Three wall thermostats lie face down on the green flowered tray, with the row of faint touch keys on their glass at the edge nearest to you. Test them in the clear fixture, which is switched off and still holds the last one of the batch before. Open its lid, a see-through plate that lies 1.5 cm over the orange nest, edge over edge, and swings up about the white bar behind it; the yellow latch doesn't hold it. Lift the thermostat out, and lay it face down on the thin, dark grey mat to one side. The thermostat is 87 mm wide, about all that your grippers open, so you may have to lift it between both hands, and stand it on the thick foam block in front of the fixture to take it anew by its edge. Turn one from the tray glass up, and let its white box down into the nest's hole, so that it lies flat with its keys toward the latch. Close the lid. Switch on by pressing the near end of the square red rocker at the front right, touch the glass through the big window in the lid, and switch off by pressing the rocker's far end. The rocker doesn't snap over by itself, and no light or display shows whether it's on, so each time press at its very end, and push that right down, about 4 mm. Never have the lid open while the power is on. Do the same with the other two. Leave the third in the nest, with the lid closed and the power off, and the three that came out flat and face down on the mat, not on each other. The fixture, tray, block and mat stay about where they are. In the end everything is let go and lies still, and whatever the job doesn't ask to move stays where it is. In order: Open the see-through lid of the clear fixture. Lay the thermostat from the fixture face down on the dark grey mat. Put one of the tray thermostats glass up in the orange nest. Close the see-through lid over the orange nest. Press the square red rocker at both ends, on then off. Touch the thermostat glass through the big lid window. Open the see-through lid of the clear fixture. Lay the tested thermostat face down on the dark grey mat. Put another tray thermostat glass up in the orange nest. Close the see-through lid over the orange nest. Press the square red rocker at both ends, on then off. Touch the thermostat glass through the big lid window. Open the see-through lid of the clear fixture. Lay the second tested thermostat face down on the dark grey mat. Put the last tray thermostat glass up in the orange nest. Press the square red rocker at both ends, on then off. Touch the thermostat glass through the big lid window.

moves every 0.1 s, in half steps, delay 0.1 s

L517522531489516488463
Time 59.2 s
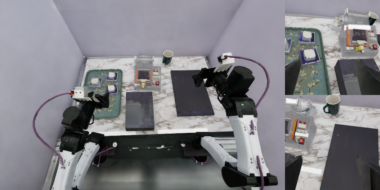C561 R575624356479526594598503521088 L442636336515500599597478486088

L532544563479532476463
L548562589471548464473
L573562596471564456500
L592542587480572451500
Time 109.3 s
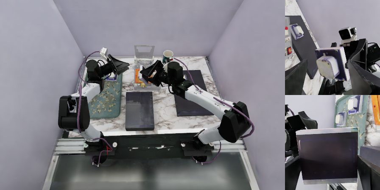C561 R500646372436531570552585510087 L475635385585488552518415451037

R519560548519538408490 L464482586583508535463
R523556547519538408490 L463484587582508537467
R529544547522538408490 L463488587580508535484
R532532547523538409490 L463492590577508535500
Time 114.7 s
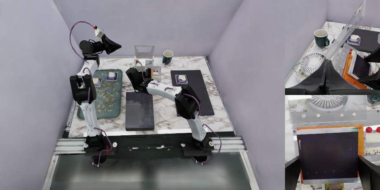C561 R499674396515534593599491487087 L463629417595486528528498404000

R514516504
R514516504
R511514503
R508508503
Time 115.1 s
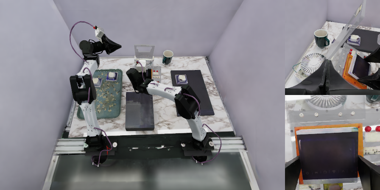C561 R500676396516534593599490486087 L463629417595486528528498404000

R504502504
hold
hold
hold
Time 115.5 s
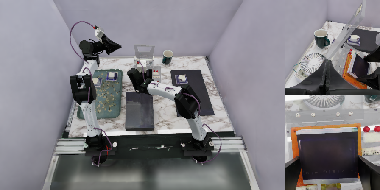C561 R501676396516533593599490486087 L463629417595486528528498404000

hold
R495506494
R491510490
R487512485
R485516481
R481520476499500499490
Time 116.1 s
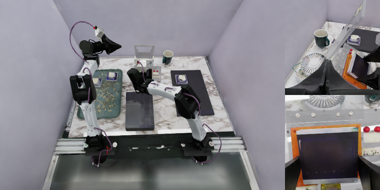C561 R501676396516533593599490486087 L463629417595486528528498404000

R483522475
R484522479496500501490
R487518479493500504490
R489518485488496508490
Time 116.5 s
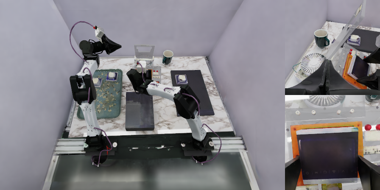C561 R500678396517533593598491485087 L463629417595486528528498404000

R492520488482492510490
R493522493479490513490
R492522494475486517490
R494524497475486517490
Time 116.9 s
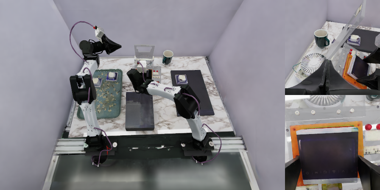C561 R500678397515536592599492487087 L463629417595486528528498404000

R496524498478488517490
R496520496481490512490
R496518496482492510490
R499518499484492509490
